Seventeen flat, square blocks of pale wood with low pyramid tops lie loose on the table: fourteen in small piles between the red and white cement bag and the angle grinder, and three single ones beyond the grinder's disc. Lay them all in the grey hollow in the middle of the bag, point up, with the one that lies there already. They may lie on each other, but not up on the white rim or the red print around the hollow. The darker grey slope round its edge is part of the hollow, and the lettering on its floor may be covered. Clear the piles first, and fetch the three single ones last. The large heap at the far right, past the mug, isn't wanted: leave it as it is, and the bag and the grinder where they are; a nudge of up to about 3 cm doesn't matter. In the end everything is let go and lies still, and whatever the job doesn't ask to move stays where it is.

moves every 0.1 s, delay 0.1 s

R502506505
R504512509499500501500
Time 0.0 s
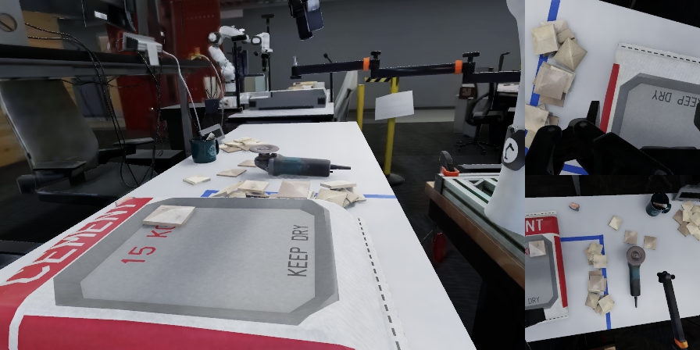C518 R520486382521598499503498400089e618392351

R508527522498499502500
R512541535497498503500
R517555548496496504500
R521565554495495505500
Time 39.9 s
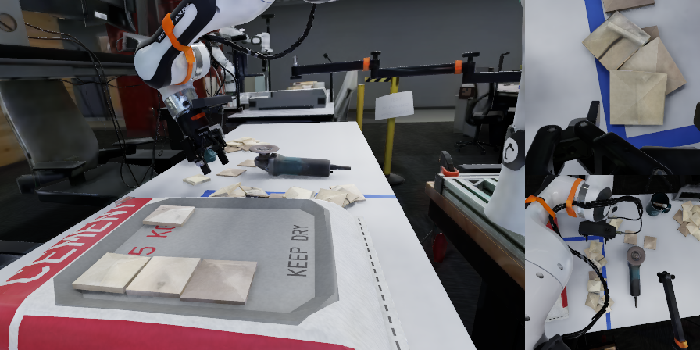C518 R466558444540590483461500408088e530455390

R506545498
R503536499
R500528500
R496517501501499503500
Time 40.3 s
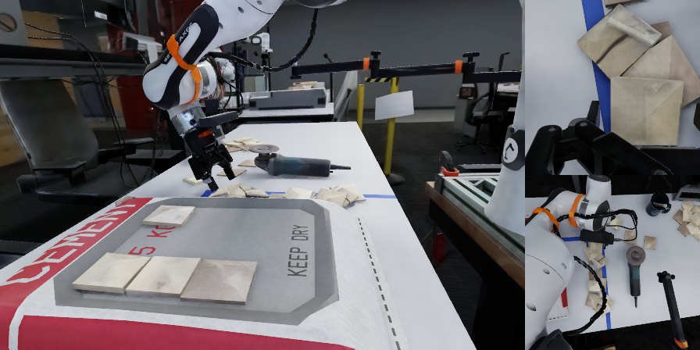C518 R470569443541590484461501408088e529457389

R494511501501499503500
R493507501501499503500
R493507501501499503500
R493506501501499503500
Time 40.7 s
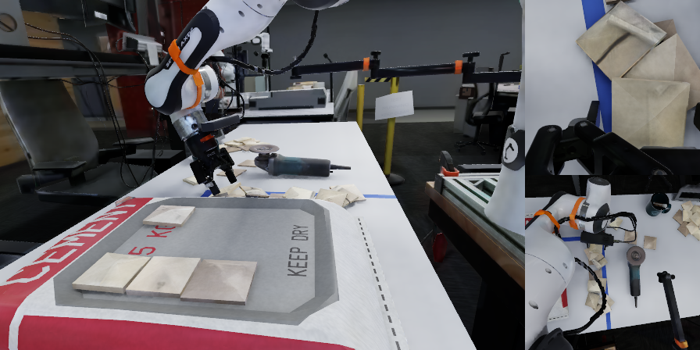C518 R470571443541590484461502408088e529457389

R493506501
R495506500
R497504499
R498503500
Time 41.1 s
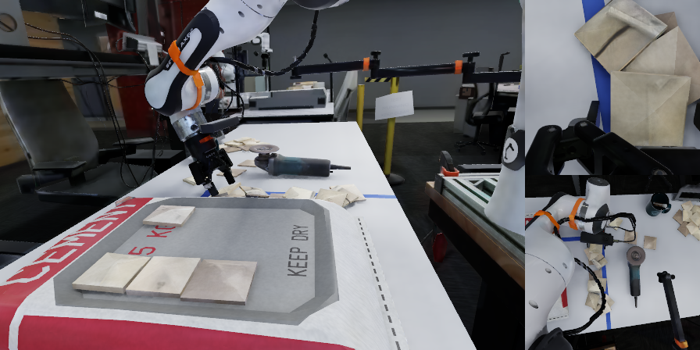C518 R469572443539591485461502408088e529457389

hold
hold
hold
hold
R500500501500500500460
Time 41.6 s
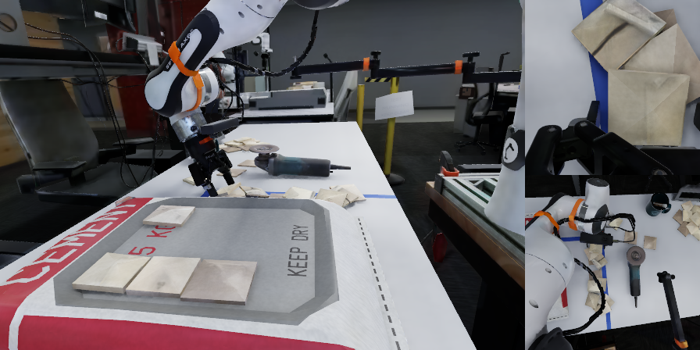C518 R468573442539591485461501408088e529458389

R500500501500500500460
R500500501500500500462
R500500501500500500472
R500500501500500500480
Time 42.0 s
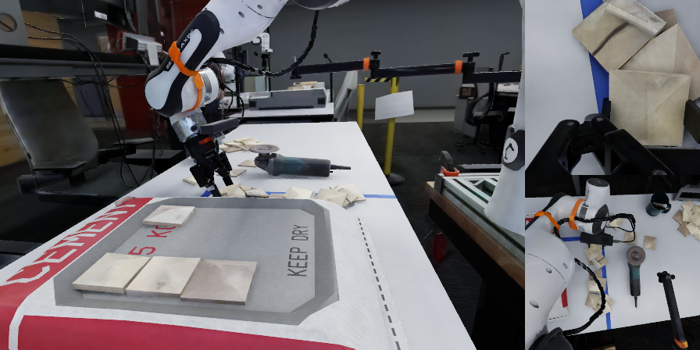C518 R469573443539591485461501408068e529457389

R500500501500500500480
R500500501500500500480
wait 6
R500494500
R500488499
R502475493
R504461487
R511448469501498501490
R518440451501497502490
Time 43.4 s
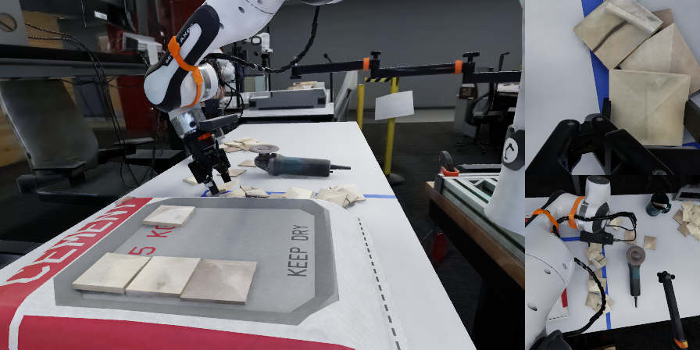C518 R467569443537592485461501408068e529454388

R527441430501496503490
R535445415501496504490
R543455406501496505490
R549463402501497505490
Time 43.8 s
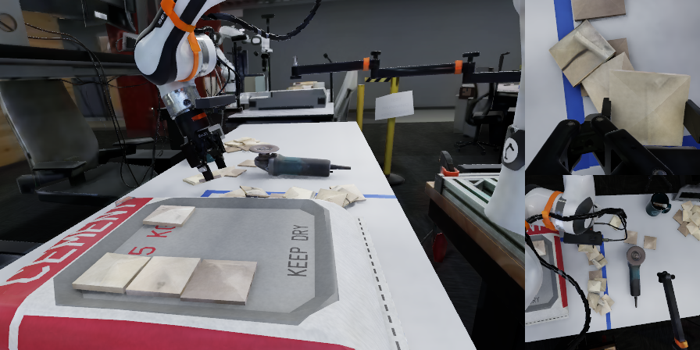C518 R467555427534593488467500406068e533434378

R552471401502497506490
R552475402502497507490
R552480403502497508490
R551483404502497508490
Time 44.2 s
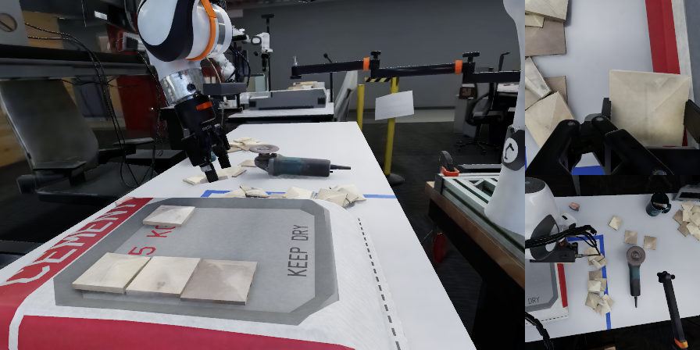C518 R475548401528595490472499404068e544415366

R550486406503497508490
R549489408503497508490
R547492410503497508490
R546495412503497508490
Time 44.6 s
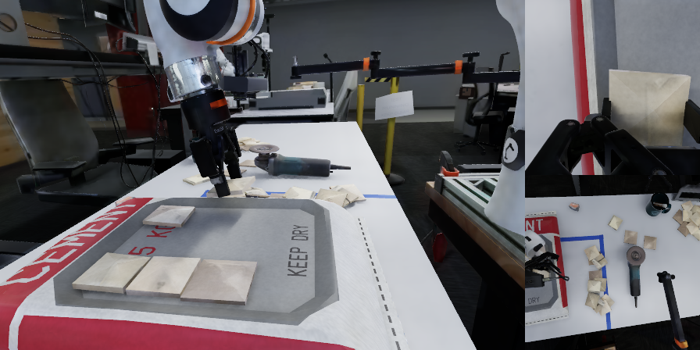C518 R484546373521597493478498402068e557403357

R545500414502497508490
R543503416502498508490
R541508423502499506490
R538511429502499505490
